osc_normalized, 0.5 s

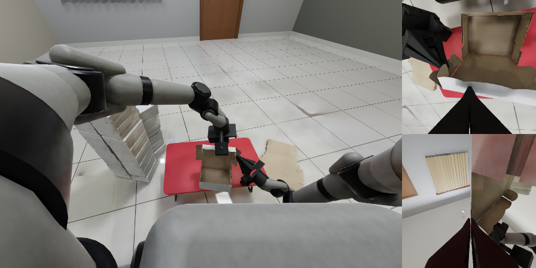R 416 -108 134, 74 65 20, -66 75 5, 1. L 432 -40 196, -2 -21 -98, 11 97 -22, 0. Base. Camera 63 60 641, 70 -1 -71, -1 -100 0

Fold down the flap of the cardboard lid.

[0.000, 0.000, 0.000, 0.000, 0.000, 0.000, 0.99, -0.006, 0.013, -0.015, -0.001, 0.002, 0.011, 1.00, 0.000, 0.000, 0.000]
